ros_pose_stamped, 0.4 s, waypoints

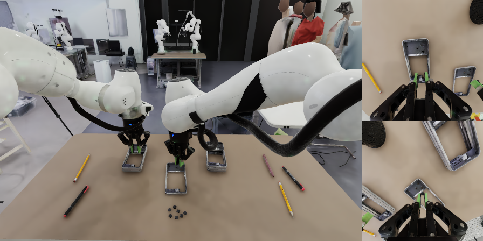R 555 6 53, 0 0 -100, -58 -82 0, 9. L 617 196 68, 2 1 -100, 2 -100 -1, 18. Camera -104 -9 585, 89 1 -46, 1 -100 0
right_pose: {position: {x: 0.5547, y: 0.0065, z: 0.0531}, orientation: {x: 0.953, y: -0.304, z: 0.000, w: 0.001}}
right_gripper: {position: 0.0088}
left_pose: {position: {x: 0.6174, y: 0.1961, z: 0.0681}, orientation: {x: -1.000, y: -0.008, z: -0.008, w: 0.003}}
left_gripper: {position: 0.0177}

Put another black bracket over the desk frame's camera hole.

right_pose: {position: {x: 0.5778, y: 0.0075, z: 0.0302}, orientation: {x: 0.953, y: -0.304, z: 0.001, w: 0.001}}
right_gripper: {position: 0.0000}
left_pose: {position: {x: 0.6173, y: 0.1961, z: 0.0680}, orientation: {x: -1.000, y: -0.007, z: -0.009, w: 0.003}}
left_gripper: {position: 0.0183}
